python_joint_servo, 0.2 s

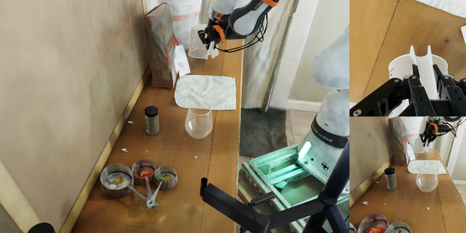R joints -18 3 29 -140 -39 162 59, 551 117 112, 41 -7 -91, 20 98 2, 23. Camera -415 715 680, 70 -32 -64, -41 -91 0
arm.servo_j([-0.306, 0.048, 0.501, -2.452, -0.676, 2.834, 1.025])
arm.gripper.move(0.023)

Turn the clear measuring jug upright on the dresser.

arm.servo_j([-0.306, 0.023, 0.537, -2.335, -0.318, 2.581, 0.770])
arm.gripper.move(0.000)
